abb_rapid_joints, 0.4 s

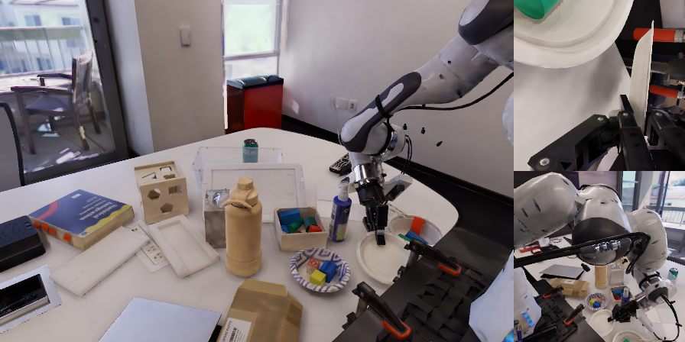R joints -61 67 27 -95 -21 99 -72, 320 -196 67, -63 52 -58, -44 37 82, 11. Camera 35 516 639, 65 -60 -47, -67 -75 2
MoveAbsJ [-60.6,66.5,26.8,-95.1,-21.1,99.0,-71.8], vmax, fine, tool0;
g_MoveTo 11.2;

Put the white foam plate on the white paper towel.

MoveAbsJ [-64.6,63.1,27.2,-92.1,-16.7,95.9,-71.2], vmax, fine, tool0;
